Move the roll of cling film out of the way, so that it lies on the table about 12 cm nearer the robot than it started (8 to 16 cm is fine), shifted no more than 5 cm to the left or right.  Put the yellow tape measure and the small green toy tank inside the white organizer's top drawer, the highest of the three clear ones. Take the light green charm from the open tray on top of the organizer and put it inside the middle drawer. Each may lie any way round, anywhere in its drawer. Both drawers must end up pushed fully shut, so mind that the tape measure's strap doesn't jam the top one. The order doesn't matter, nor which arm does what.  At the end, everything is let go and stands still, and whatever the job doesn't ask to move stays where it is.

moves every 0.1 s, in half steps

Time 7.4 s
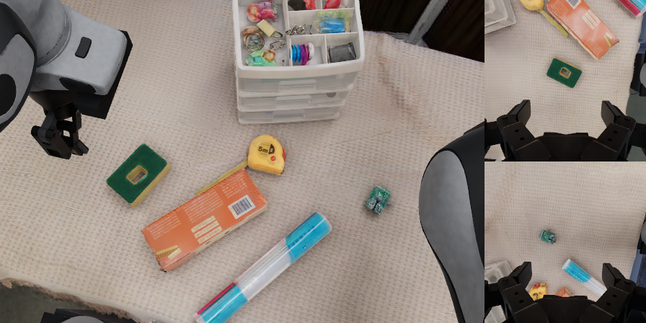C571 R564638285499600500479500402085e540553169 L447636314501600501476501403085e417553199

L522516504500516500500
L544532508500532500500
L565548510500544500500
L577560513498550501500
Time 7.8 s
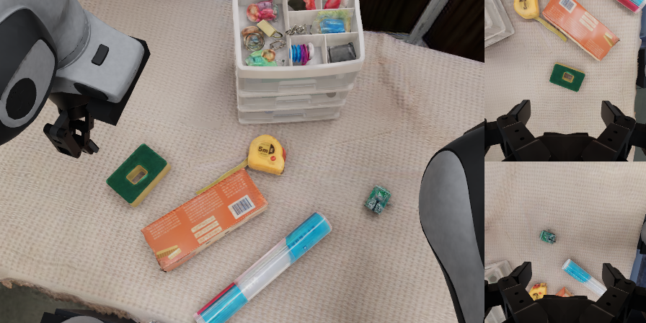C571 R564638285499600500479500402085e540553169 L452639315501600501463502407085e416551202

L579568513498554501500
L579570513498554501500
L576568512498554501500
L576566512500554500500
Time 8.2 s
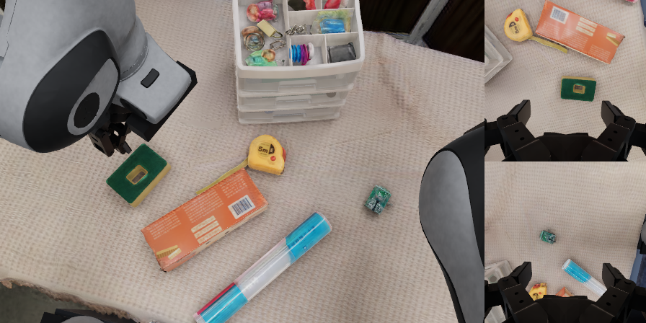C571 R564638285499600500479500402085e540553169 L464648317500600501440501420085e417548212

L576564512499554498500
L577562513499554498500
L577560515498554499500
L580560517498554499500
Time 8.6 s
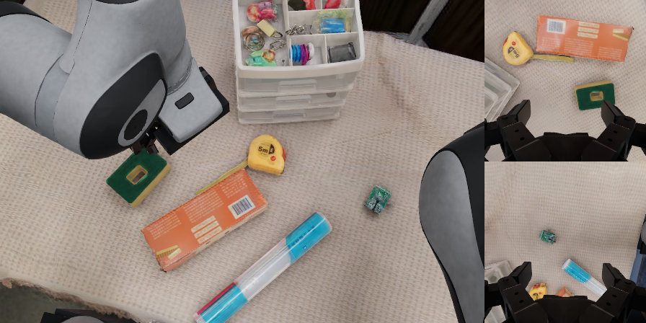C571 R564638285499600500479500402085e540553169 L474656318500600501420501439085e420546222

L580558519498554501500
L583560520498554501500
L583560520498554501500
L583562520498554501500
